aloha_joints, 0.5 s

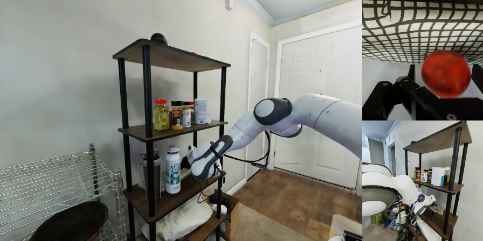R joints -27 67 30 -89 -19 199 -22, 830 11 37, 76 23 -62, -29 96 0, 76. Camera 128 552 504, 75 -64 -16, -65 -76 0
[-0.465, 1.173, 0.524, -1.551, -0.323, 3.473, -0.380, 0.86]

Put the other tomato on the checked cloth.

[-0.320, 0.639, 0.282, -2.159, 0.048, 3.490, -0.237, 0.87]
